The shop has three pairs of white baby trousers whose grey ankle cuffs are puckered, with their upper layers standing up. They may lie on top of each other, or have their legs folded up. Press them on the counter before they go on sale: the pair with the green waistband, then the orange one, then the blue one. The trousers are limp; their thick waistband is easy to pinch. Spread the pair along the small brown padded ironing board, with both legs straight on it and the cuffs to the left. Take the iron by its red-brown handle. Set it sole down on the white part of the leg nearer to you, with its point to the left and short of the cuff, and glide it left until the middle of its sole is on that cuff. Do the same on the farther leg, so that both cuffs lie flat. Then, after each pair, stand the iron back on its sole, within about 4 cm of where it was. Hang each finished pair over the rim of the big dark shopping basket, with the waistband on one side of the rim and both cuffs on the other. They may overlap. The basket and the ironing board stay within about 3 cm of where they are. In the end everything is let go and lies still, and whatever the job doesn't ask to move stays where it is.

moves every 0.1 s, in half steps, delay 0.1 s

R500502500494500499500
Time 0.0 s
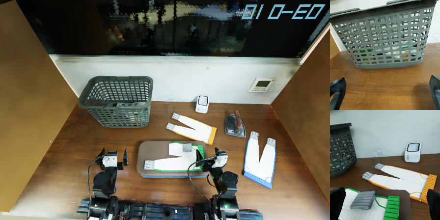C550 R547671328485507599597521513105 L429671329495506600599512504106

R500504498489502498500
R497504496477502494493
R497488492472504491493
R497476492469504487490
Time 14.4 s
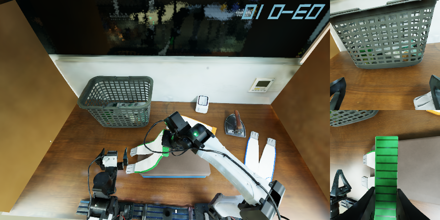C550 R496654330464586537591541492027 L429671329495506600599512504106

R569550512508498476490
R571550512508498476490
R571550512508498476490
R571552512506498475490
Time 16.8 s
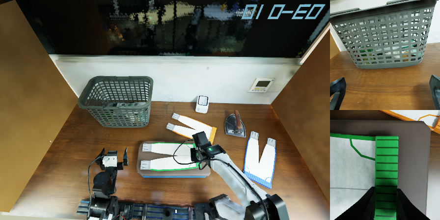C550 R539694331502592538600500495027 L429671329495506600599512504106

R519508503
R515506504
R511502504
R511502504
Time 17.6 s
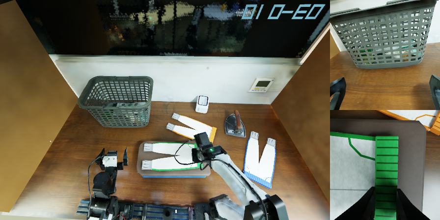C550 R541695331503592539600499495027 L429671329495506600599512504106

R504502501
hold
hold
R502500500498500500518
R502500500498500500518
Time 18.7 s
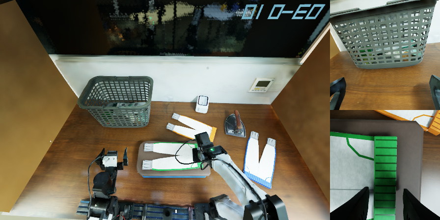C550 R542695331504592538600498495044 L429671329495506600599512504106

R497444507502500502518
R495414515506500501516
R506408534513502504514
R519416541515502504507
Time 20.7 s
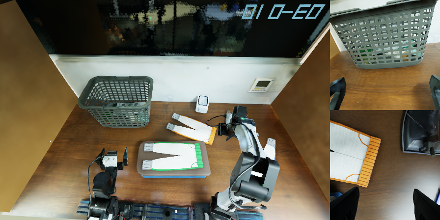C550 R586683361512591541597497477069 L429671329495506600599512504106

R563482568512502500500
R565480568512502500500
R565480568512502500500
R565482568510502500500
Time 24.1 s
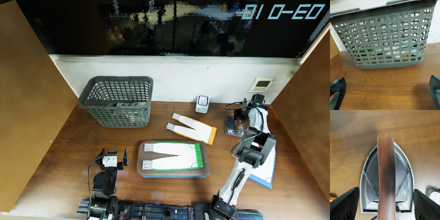C550 R618689391515587547596499473069 L429671329495506600599512504106

R500532510
R498524511500496500500
R498522511
R498524513
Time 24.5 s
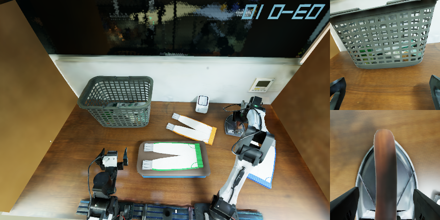C550 R619695392514587547596499473069 L429671329495506600599512504106

R498522511
R498520513
R498516513
R498516513
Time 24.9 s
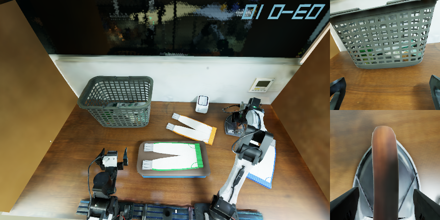C550 R620700393513588546596499474069 L429671329495506600599512504106

R498512513
R498504511
R495500509
R495496509
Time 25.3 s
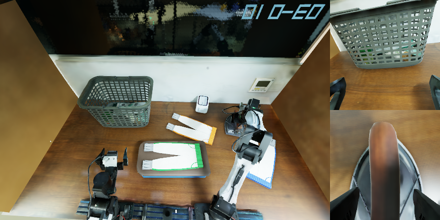C550 R620701394513588546596499474069 L429671329495506600599512504106

R495496509
R495496509
R497498507
R499498504
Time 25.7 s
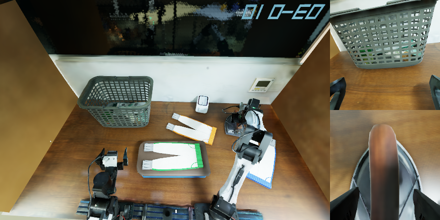C550 R620701394513588546596499474069 L429671329495506600599512504106

hold
hold
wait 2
R500502500500500500460
R498502500500500500460
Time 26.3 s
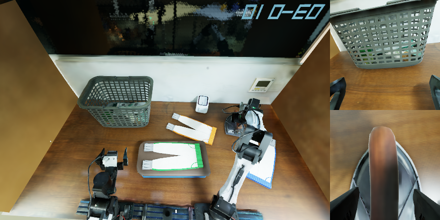C550 R620701394514587547596499474059 L429671329495506600599512504106

R498502500498500500460
R502502498498500500470
R504502497498500498473
R504502497498502498473
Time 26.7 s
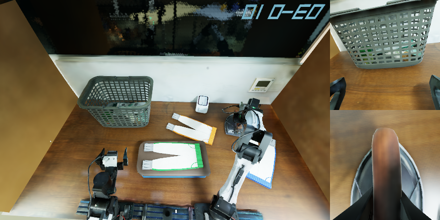C550 R620701395513587547597500475029 L429671329495506600599512504106

R504502497498500498473
R504490497500500498490
R502478498502500500490
R500448498506500499490
R496418499510498496490
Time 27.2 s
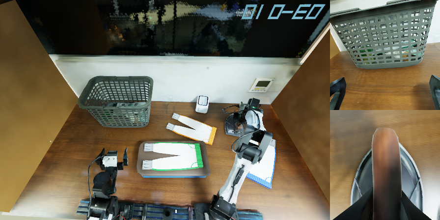C550 R620701395512587547597500475029 L429671329495506600599512504106

R484396493511494496490
R476374488515488493490
R460358479517482493490
R465358486519484493490
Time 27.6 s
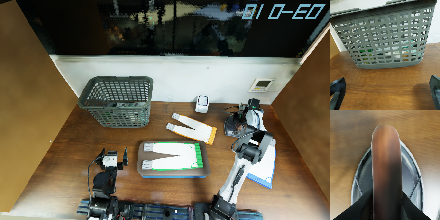C550 R618701392510590543597500476029 L429671329495506600599512504106

R473360497523488492490
R484360511529492491490
R486360515531494491490
R486360515531494491490
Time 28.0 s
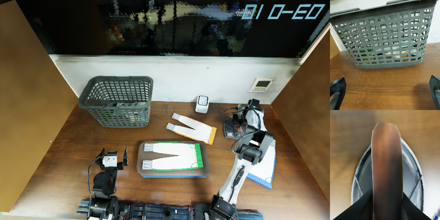C550 R616701389507592539598501479029 L429671329495506600599512504106

R486360515529494491490
R468344503529486491490
R472344505529488489490
R479348510531490489490
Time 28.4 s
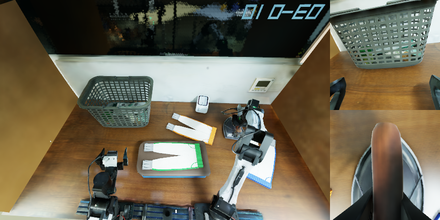C550 R613701387505592538598502482028 L429671329495506600599512504106

R494352523534494488490
R504358524534498486490
R490346510532492486490
R489346508532492486490
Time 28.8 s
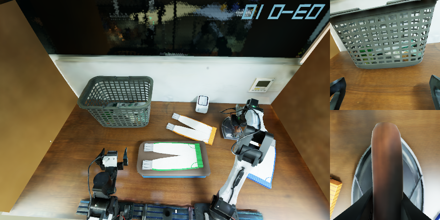C550 R610699386502592538599503485028 L429671329495506600599512504106

R492354510530494487490
R476356500527488489490
R457360487523482492490
R443356477519476495490
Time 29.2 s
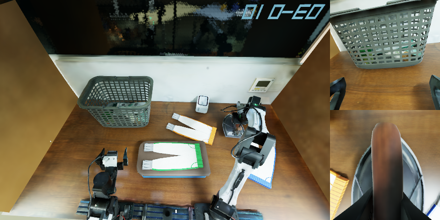C550 R608691385503591541599502489028 L429671329495506600599512504106

R456364489523482494490
R454360492527480493490
R453358488527478491490
R443358475523476492490
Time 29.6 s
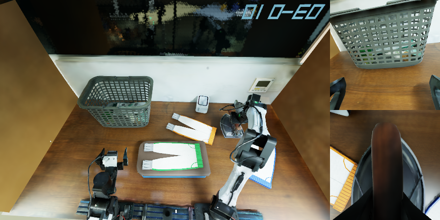C550 R601683381498591540600503498028 L429671329495506600599512504106

R436358469521474494490
R432364471524472496490
R432372471524470496490
R427390468524466498490
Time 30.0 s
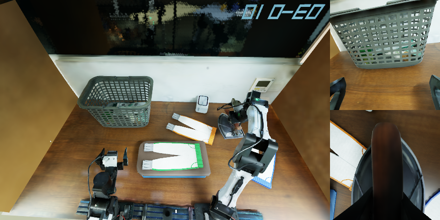C550 R592674375493592538599503511028 L429671329495506600599512504106

R423410465524462498490
R418428459522458500490
R413444454518456501490
R411452453519456503490
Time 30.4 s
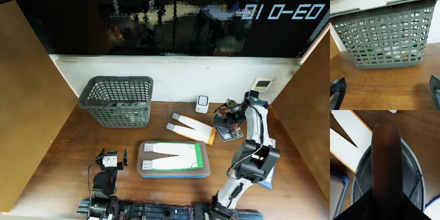C550 R580668367486591538595502531028 L429671329495506600599512504106

R411452453519456503490
R411452455519456505490
R413452456521454506490
R411456455519454507490
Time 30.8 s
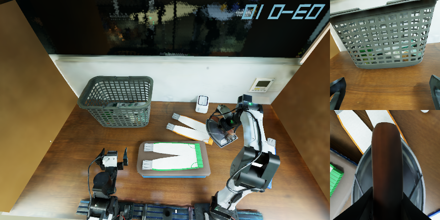C550 R568669359478591535587502550028 L429671329495506600599512504106

R409460453518454509490
R407464453516456509490
R407468453514456512490
R409470453514456512490
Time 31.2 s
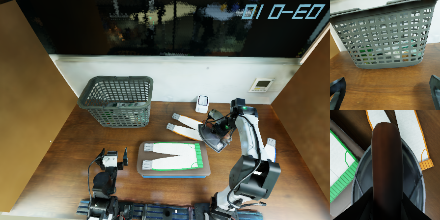C550 R558668352472591531575501566028 L429671329495506600599512504106

R408472451512456512490
R408474451512456512490
R408474451511456514490
R408476449509458517490
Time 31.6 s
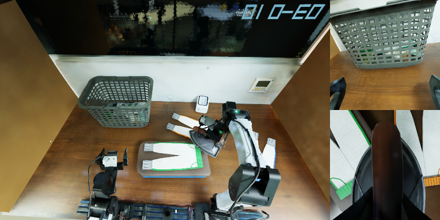C550 R546669344466591524559500581028 L429671329495506600599512504106

R408478447509458517490
R408482447507458517490
R407482445505458517490
R407484445503460518490 L492498501496500499500
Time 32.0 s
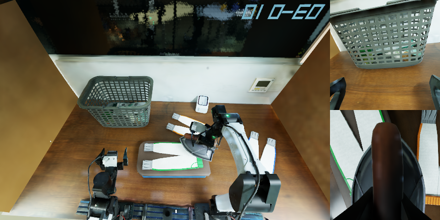C550 R534670336461591517539500592028 L429671329495506600599512504106

R409484445503460518490 L483494505492500499500
R411484442501462518490 L465482510479500498488
R411486442499462518490 L458460515473506495488
R415492446499470518490 L457428520476512492483
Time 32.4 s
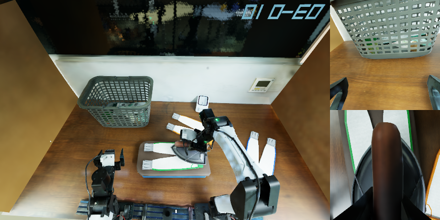C550 R522671328459591508518499598028 L422676330488520597599512510097

R424498450499478518490 L472416523483518495489
R438498460497488517490 L490426522489522498495
R449496466497496517490 L493430519494520501489
R457496473496502515490 L489432518496516503489
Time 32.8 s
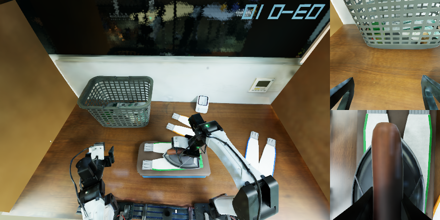C550 R513674322457590503504499600028 L413673332489538592599506509081

R459496475496504515490 L487432518499514504495
R464494478495504515490 L487434518501512506500
R470492479494504513490 L489438516503510506500
R473490482494504513490 L490442514503508508500
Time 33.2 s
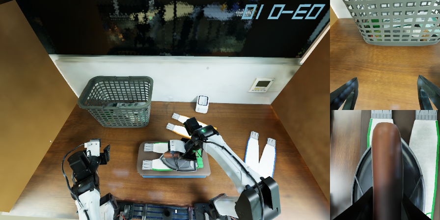C550 R509677319456590503504498600028 L410670333494545589600504505074

R473488484496504513490 L490442514503506508500
R471488485496504515490 L486442515503506508500
R471488483496502515490 L482440513503504508500
R475486484496502515490 L488444512507506507500
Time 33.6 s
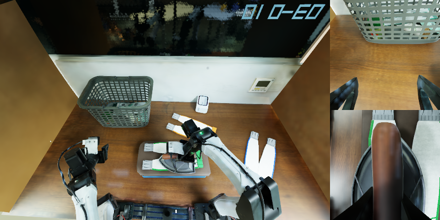C550 R507678318457590503504499600028 L409669334495550586600504504074

R480482487496502513490 L494446511510506508500
R482480491496502513490 L498448511511506506500
R483478493498502514490 L498448511511504506500
R481478493498502514490 L498448511511504506500
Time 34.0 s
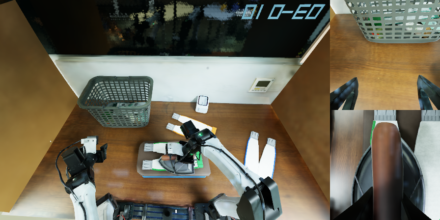C550 R506679317457590503505499600028 L408669334495551586600504503074

R481478493496502515490 L498450511511504506500
R483482493496500513490 L497458509509502507500
R484486493496498511490 L499476504505502503500
R487488496497498509490 L500488502
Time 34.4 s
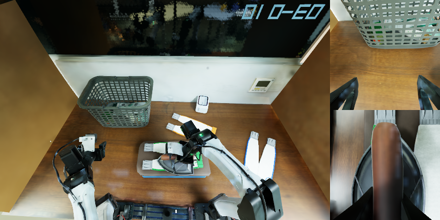C550 R505678316454589503506500600028 L408663335495547588600506502074

R492490499 L500496502
R494492501
R496492503
R498494502
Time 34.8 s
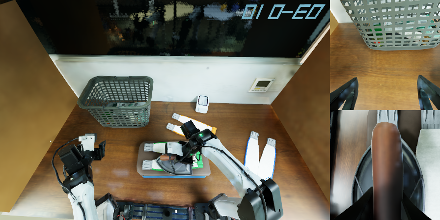C550 R504677316452588501506501600028 L408662336496547588600506502074

R498494502
R498494502
R498494502
R498494502
R498494502
R499494504
R499494504
R499494504
R499494504
hold
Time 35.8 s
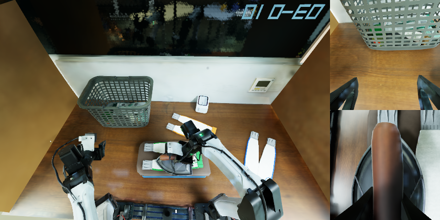C550 R504677316451587502505501600028 L408662336496547588600506502074

hold
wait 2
R500510500
R500518502
R502536502
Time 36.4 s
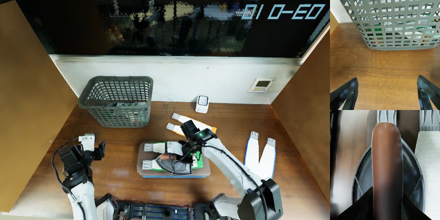C550 R504676316451587502505501600028 L408662336496547588600506502074

R502554500
R507566491495498497490
R513572480489498494490
R506562477486498492490
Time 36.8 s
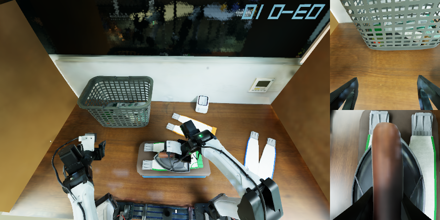C550 R503678319449586506505496600028 L408662336496547588600506502074

R495548483491498493490
R482540487493500495490
R475542486491500493490
R477544486486502492490
